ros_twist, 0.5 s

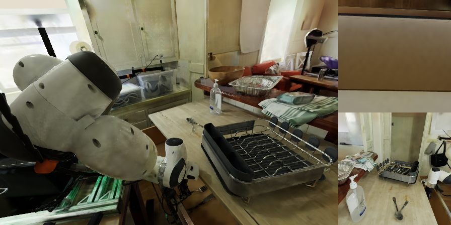R 328 -103 -168, 3 2 -100, -37 93 1, 22. Camera 286 -556 514, 5 90 -43, 99 -10 -11

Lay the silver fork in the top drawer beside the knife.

twist: {linear: {x: 0.000, y: 0.001, z: -0.001}, angular: {x: 0.00, y: 0.00, z: 0.00}}
gripper: {position: 0.000}
